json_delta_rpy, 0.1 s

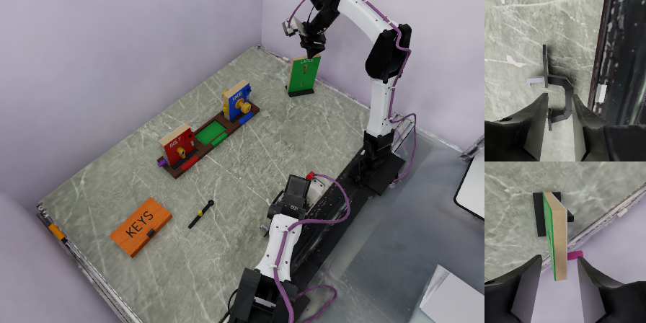R 409 -430 207, 38 20 -91, 80 -56 21, 44. L 93 78 62, 16 -51 -84, -99 -8 -13, 29. Camera -47 446 939, 36 -41 -84, -75 -67 0

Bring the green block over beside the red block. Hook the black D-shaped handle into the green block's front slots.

{"right": {"rotation": {"roll": -0.2, "pitch": 0.0, "yaw": 0.0}, "grip": 0.48}, "left": {"position": {"x": -0.1, "y": 1.2, "z": -3.1}, "rotation": {"roll": 0.3, "pitch": 0.1, "yaw": 0.3}}}
